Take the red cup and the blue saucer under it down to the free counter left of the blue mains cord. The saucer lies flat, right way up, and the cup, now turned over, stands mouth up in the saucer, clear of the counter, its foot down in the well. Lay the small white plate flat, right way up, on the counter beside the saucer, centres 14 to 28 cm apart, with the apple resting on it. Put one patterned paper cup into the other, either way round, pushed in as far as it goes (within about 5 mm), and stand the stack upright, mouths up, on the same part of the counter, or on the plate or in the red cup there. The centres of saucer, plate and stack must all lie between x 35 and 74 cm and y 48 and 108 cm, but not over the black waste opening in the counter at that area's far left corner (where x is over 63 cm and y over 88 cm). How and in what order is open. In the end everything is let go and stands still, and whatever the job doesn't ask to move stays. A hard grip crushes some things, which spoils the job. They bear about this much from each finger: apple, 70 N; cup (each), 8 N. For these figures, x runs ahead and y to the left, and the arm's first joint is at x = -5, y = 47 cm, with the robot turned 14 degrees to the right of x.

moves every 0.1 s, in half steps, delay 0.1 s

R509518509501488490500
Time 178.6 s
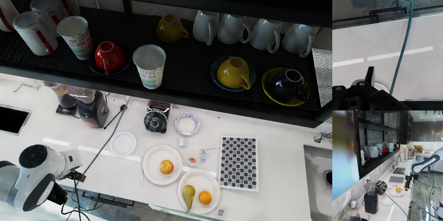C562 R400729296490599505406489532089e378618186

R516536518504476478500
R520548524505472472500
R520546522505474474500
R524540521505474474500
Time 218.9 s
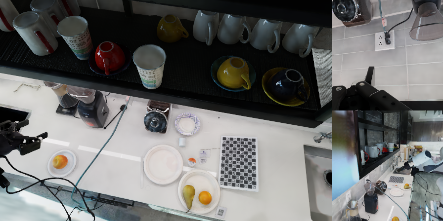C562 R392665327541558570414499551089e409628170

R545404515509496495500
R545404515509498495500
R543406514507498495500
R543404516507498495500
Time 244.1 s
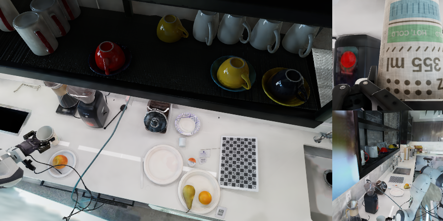C562 R337781364553539575418500558084e338658256

R500512502
R500512500500500500505
R502516500500500500505
R500516500e507510513
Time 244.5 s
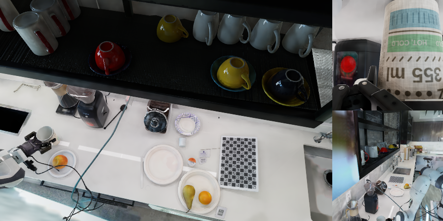C562 R337783364553539575418500558089e337660257

R500510502e509506511
R502504500
hold
hold
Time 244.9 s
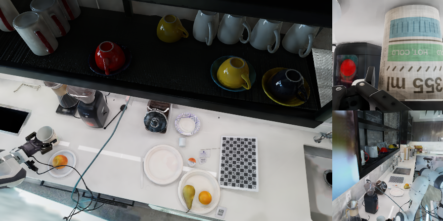C562 R337784364553539575418500558089e338661258

hold
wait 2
R488500481
R474500461
R463484444
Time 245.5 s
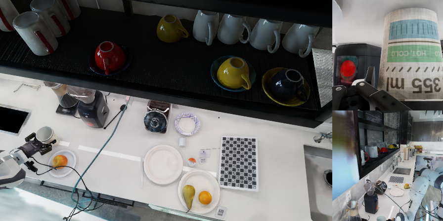C562 R335785362553539575418500558089e338660257

R463466444
R479470466
R486448462
R481426452
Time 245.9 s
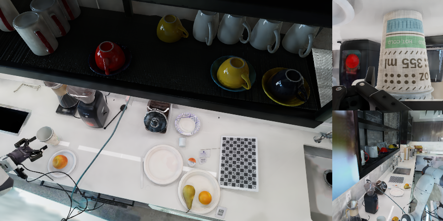C562 R328779353553539575418500558089e336654251

R487398430
R503398426
R536408443492498495500
R544404458489494491500
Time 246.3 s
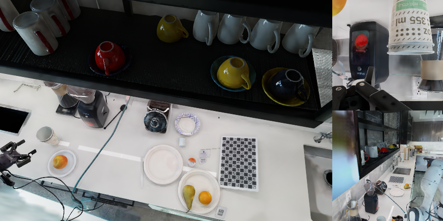C562 R327760341553539575418501557089e343639240

R556400480483490486460
R563408490480486484460
R568412503478486484460
R568410503478486482460
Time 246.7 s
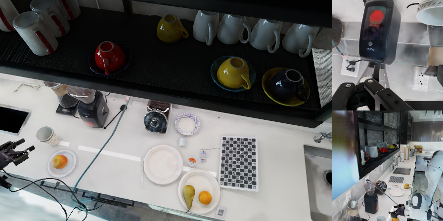C562 R341737337552543574415519549066e361624225

R566410501478486482460
R564412498478486482462
R566410499478484482471
R564410498478484482481
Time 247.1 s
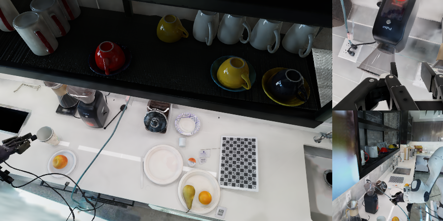C562 R353720338551546573414536537032e374619213

R564412498478486482490
R564412500478486482500
R564412500478486482500
R566410503478486482500
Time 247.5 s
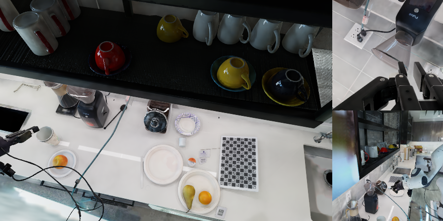C562 R369698339550550570419555519017e388618198

R564410502476486481500
R562412502476486483500
R564410502478486484500
R564412500478484482500
